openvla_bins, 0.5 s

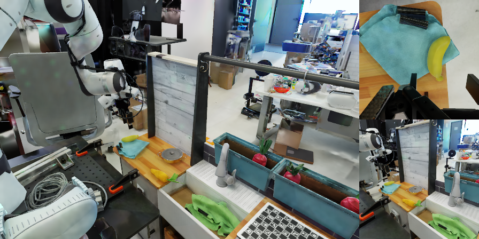R -271 29 1165, 9 86 50, -55 -37 75, 66. Camera 663, 0 -89 -45

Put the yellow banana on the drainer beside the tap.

130 160 147 128 129 130 197
